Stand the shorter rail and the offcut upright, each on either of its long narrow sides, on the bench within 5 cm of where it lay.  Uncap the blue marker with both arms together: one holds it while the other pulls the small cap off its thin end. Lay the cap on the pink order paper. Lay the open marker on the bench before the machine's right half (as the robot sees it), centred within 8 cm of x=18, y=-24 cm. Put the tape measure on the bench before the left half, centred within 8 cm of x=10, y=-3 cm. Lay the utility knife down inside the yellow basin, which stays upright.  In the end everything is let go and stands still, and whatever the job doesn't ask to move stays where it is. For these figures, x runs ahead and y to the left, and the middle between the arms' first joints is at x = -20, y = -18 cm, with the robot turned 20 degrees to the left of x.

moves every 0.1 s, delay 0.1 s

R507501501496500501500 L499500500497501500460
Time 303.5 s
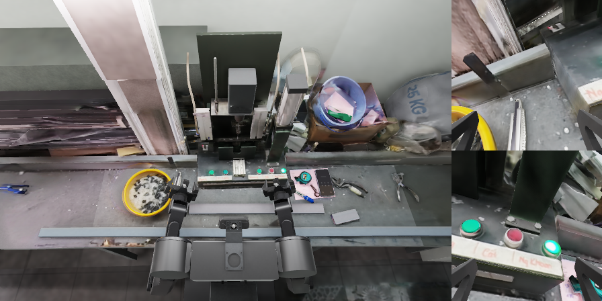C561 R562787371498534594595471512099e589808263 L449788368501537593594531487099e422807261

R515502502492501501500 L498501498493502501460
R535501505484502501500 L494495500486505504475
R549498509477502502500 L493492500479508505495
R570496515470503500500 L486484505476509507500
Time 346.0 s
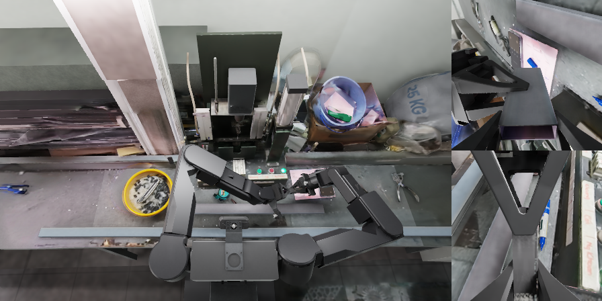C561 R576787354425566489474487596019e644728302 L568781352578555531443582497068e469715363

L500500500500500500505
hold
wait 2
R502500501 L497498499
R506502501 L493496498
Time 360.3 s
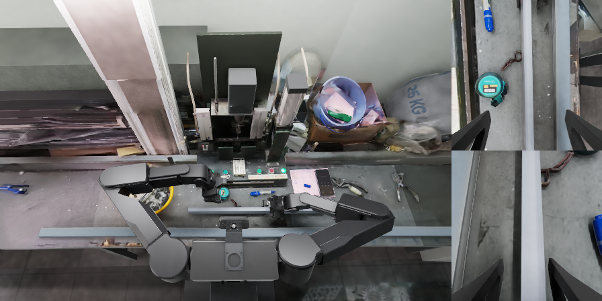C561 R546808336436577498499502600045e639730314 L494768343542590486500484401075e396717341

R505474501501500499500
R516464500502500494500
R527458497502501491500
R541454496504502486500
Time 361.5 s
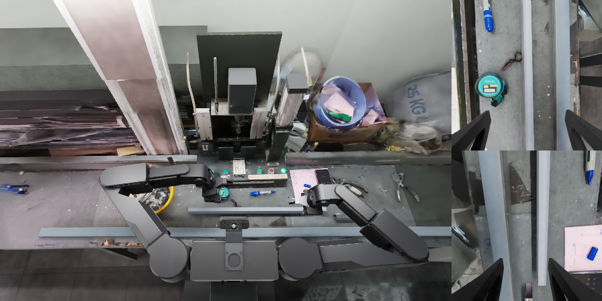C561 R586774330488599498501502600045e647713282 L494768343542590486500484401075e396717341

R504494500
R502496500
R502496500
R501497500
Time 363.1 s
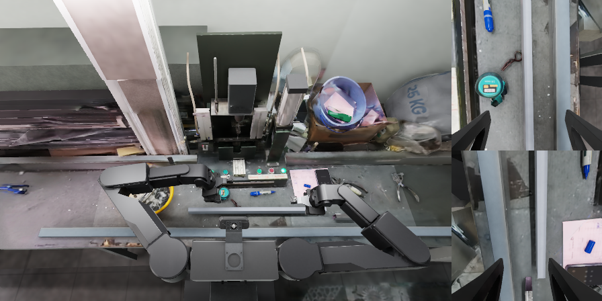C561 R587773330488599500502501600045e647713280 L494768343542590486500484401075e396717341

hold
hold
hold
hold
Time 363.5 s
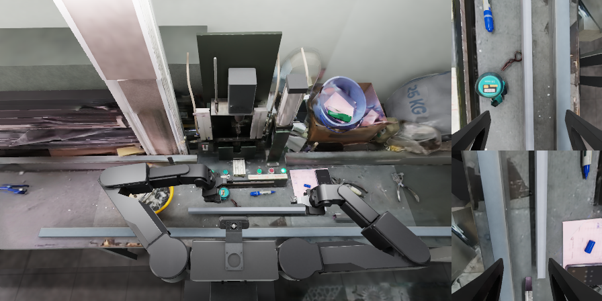C561 R587773330488599500502501600045e647713280 L494768343542590486500484401075e396717341

done
